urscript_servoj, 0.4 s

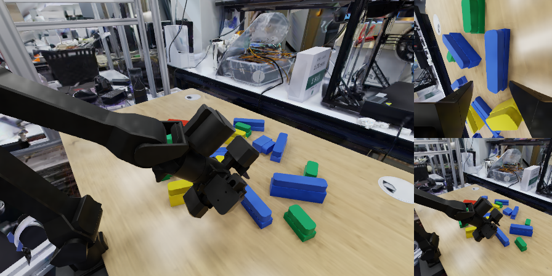R joints -20 72 37 -12 -10 84, 328 -86 79, 70 -7 -71, -70 15 -70, 53. Camera 110 -314 414, 44 71 -55, 84 -55 -4
servoj([-0.3482, 1.2531, 0.6485, -0.2044, -0.1742, 1.4728])
rq_move(98)

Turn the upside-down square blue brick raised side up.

servoj([0.0029, 1.2037, 0.7309, -0.3445, -0.1405, 2.1271])
rq_move(73)
